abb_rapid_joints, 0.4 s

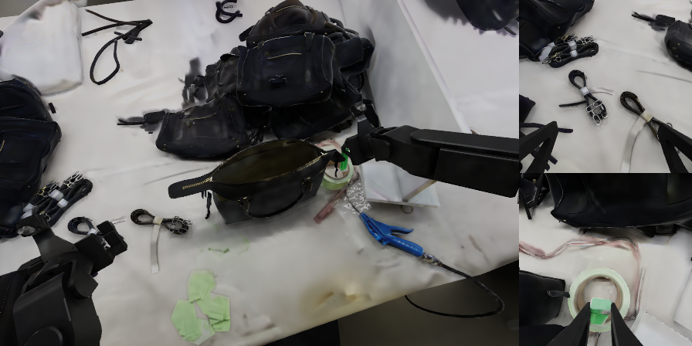R joints -54 43 93 -87 -74 -23 25, 601 -204 152, 52 23 -82, 44 -90 2, 20. L joints -32 -1 21 124 10 18 -45, 321 385 203, 62 44 -65, 57 -82 -1, 99. Torso joints 0. Base. Camera 218 26 675, 49 2 -87, 3 -100 -1
T_ROB_R: MoveAbsJ [-54.1,42.9,93.5,-87.4,-74.1,-23.5,25.4], vmax, fine, tool0;
T_ROB_R: g_MoveTo 19.6;
T_ROB_L: MoveAbsJ [-32.2,-0.8,20.5,124.4,9.7,18.3,-44.7], vmax, fine, tool0;
T_ROB_L: g_MoveTo 99.1;
Set_torso [0.0];
Set_base [0.0,0.0,0.0];

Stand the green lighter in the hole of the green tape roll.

T_ROB_R: MoveAbsJ [-44.7,42.1,84.9,-84.5,-74.0,-24.3,10.9], vmax, fine, tool0;
T_ROB_R: g_MoveTo 0.0;
